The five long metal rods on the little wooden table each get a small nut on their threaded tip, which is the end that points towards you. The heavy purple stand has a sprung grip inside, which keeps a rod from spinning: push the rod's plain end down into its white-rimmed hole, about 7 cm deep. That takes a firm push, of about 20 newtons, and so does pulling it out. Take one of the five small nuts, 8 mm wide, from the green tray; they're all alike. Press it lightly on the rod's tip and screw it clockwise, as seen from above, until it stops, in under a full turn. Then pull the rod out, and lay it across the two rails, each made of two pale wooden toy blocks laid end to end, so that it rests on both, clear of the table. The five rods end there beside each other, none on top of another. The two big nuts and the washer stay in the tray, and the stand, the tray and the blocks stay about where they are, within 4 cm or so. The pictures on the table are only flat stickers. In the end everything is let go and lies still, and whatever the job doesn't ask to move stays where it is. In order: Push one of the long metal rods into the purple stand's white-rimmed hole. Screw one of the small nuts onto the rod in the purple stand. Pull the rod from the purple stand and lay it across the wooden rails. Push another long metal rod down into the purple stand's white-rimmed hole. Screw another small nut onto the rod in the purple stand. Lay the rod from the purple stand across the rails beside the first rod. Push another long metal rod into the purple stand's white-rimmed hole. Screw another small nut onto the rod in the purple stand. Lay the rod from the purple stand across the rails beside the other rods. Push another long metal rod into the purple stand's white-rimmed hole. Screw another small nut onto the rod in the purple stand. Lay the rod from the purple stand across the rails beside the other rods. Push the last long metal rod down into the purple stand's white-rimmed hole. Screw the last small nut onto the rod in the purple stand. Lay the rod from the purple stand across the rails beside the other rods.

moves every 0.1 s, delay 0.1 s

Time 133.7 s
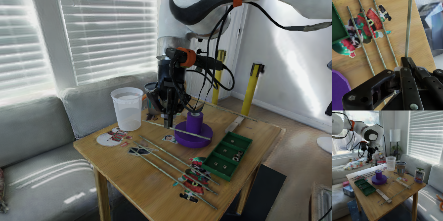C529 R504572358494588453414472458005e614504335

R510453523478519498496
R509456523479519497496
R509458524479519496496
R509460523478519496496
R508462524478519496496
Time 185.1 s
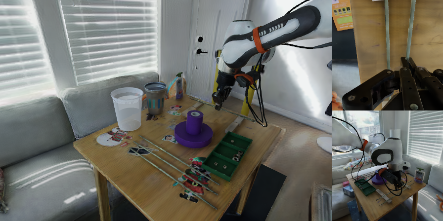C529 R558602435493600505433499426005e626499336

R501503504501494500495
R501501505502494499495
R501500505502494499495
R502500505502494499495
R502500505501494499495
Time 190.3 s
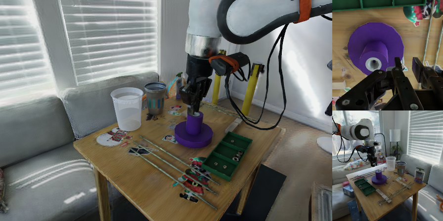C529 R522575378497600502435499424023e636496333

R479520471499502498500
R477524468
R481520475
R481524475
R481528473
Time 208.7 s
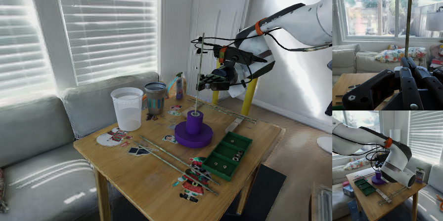C529 R526559392431499428428500569005e620505349

R499512500
R499512500
R499512500
R499512500
R499522500501501497496
R498531500501501496496
R498538500502501495496
R497544500502502494496
R497546500502502494496
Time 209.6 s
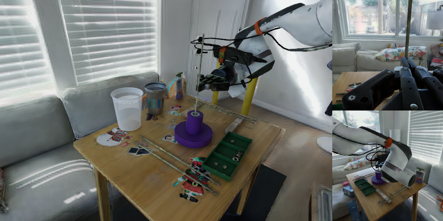C529 R526560392431500427427500569005e620505349

R497546499501502494496
R497546500501502494496
R497546500501502494496
R498526500501501496496
R499506500501501499496
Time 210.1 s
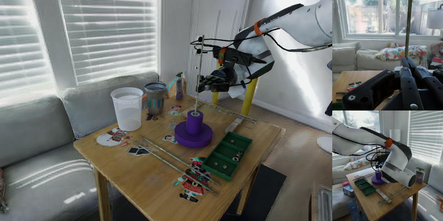C529 R526560392431500427427500569005e620505349

R499506500
R499506500
R499506500
R499506500
R499506500
R499506500
R499506500
R499506500
R499506500
R499506500
R499506500
R499506500
R499506500
R499503500500501499528
R499500500500501499528
R499498500500501499525
R500492500499501501515
R509490507502499501505
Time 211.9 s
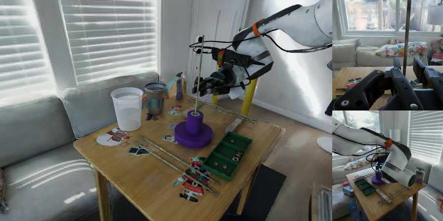C529 R526563392431503427427501569029e619505349

R517489514505497501500
R523491508510493500500
R525493500514490499500
R525495488517488499500
R524495480519487499500
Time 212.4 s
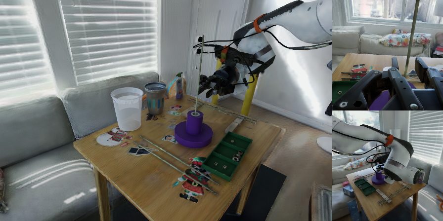C529 R532566394437515424423494563032e621505350

R523493476520487499500
R522493474520487500500
R522492473520488500500
R522493473520488500500
R522495471519488500500
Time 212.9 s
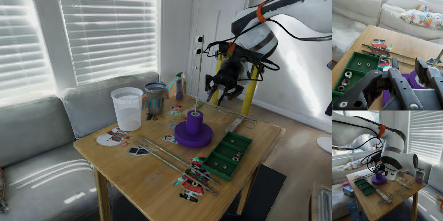C529 R541570388455543422411482541032e627501345

R522496468519488501500
R520498466518488501500
R519500464518489501500
R517502463517489501500
R515504462517488501500
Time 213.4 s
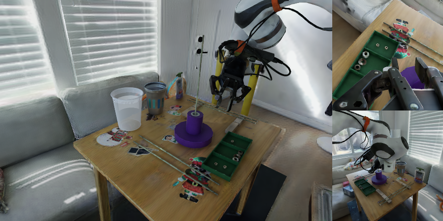C529 R547573382470565430405477520032e637497339

R513506462517488501500
R510509463517488500500
R507511463517489500500
R505514464517489499500
R501516464517490499500
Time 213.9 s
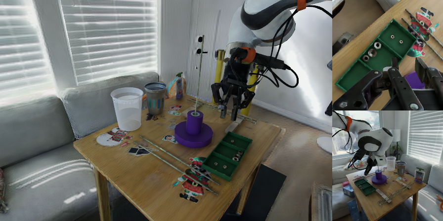C529 R548579374484585450403477492032e648495333

R499518465517490498500
R497520465517491498500
R495521466518491497500
R495522468518492497500
R495523469517492497500
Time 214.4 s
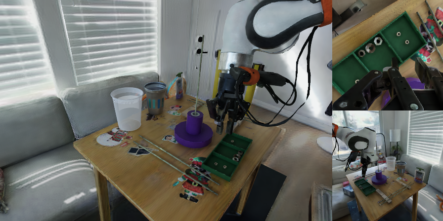C529 R544586366493596472406485470032e652495329

R500517475511496498500
R502516478509497498500
R504515483508498499500
R504515484508499499500
R505513484505500499500
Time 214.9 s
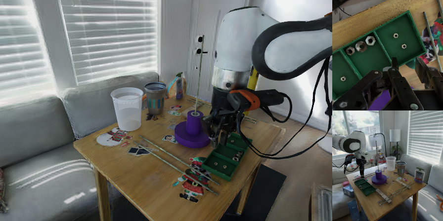C529 R540592361498600491410494456032e651495327

R506513486503502498500
R506512489502503498500
R506513492501503499500
R505514492501503499500
R505514492501504499500
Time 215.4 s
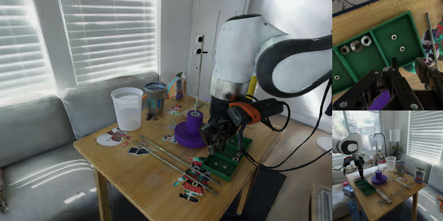C529 R539595359498600499413498451032e650495326

R505514491501504498500
R506511491500504498500
R507508492498505499500
R508506493498505499500
R509504493497506499500
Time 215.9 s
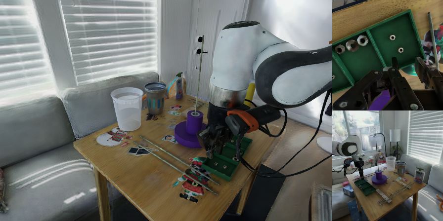C529 R537598359499600503414500449032e648495326

R509504493497506499500
R509504493497506499500
R509503493497505499500
R507502494497503500500
R506499495498502500500
